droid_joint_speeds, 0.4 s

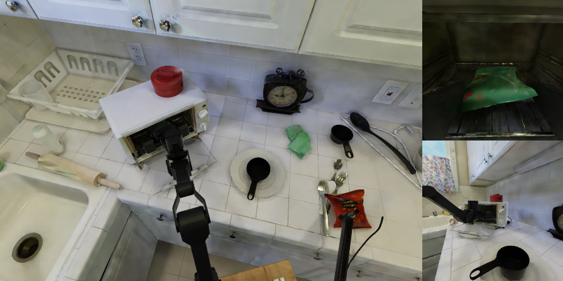R joints 3 122 78 35 -16 -3, 608 74 95, 94 31 -14, 32 -95 0, 86. Camera -7 -6 820, 56 -12 -82, -23 -97 -1

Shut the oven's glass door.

[-0.12, -0.65, -0.86, 0.15, -0.10, -0.02, 0.13]
